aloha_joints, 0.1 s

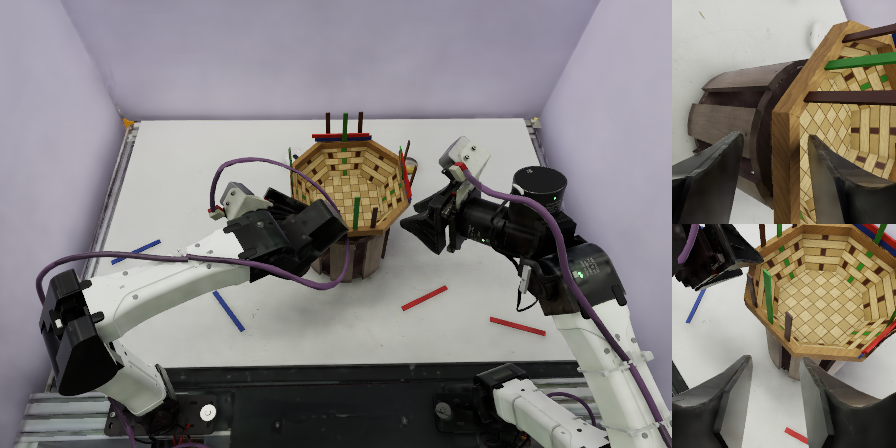R joints 19 51 70 -39 -33 -10, 219 -137 361, 58 77 -28, 80 -60 0, 31. L joints -58 89 80 -55 -55 -111, 297 55 239, 83 21 -51, 54 -49 68, 44. Camera -169 -10 927, 55 -1 -84, -1 -100 1
[-1.021, 1.556, 1.396, -0.954, -0.954, -1.940, 0.51, 0.325, 0.888, 1.218, -0.677, -0.572, -0.175, 0.36]

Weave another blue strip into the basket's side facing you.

[-1.041, 1.462, 1.409, -1.074, -0.927, -1.968, 0.51, 0.325, 0.888, 1.218, -0.677, -0.572, -0.175, 0.37]
